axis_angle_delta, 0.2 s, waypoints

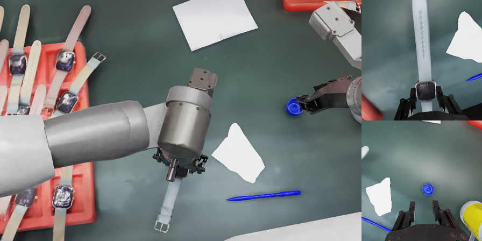R 358 -189 133, 35 21 -91, 39 -92 -6, 31. L 287 50 68, 0 0 -100, -43 -90 0, 35. Camera 124 75 894, 28 -5 -96, -16 -99 0

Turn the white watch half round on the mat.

right position: 0.0 0.0 0.0; rotation: 0.01 0.95 0.30 0.7; gripper: 3.2
left position: 1.0 0.2 1.0; rotation: 0.02 -0.09 -1.00 4.6; gripper: 0.0
